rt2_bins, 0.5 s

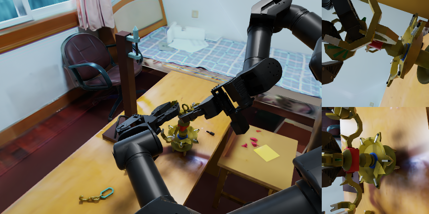R 449 -30 186, 71 -8 -70, 11 99 0, 25. L 500 -28 216, -11 -99 0, 93 -10 -35, 35. Camera 149 592 760, 43 -66 -61, -84 -55 0

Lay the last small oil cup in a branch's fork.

0 124 128 131 128 129 129 173 128 133 128 127 128 127 146
